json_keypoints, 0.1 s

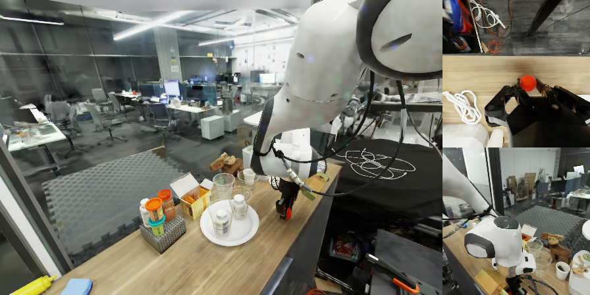R 468 -158 26, 0 -1 -100, 0 100 -1, 39. Camera 267 383 541, 64 -66 -40, -73 -68 -5
{"arm": {"points": [468.7, -157.0, 145.8, 468.4, -187.3, 26.0, 468.3, -128.5, 25.5]}}

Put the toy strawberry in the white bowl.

{"arm": {"points": [472.8, -175.7, 182.7, 473.9, -186.3, 62.7, 473.9, -166.1, 62.6]}}
